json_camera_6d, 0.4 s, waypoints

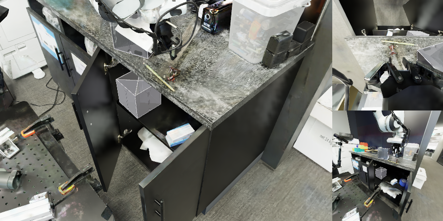R 7 -184 908, 22 48 85, -70 -53 48, 44. Camera 1028, 0 -68 -73
{"arm": {"position": [0.007, -0.184, 0.908], "rotation": [-0.684, 0.696, -0.218, -0.697, -0.534, 0.479], "gripper": 0.044}}

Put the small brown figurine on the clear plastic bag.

{"arm": {"position": [0.009, -0.178, 0.909], "rotation": [-0.629, 0.744, -0.224, -0.742, -0.489, 0.458], "gripper": 0.044}}
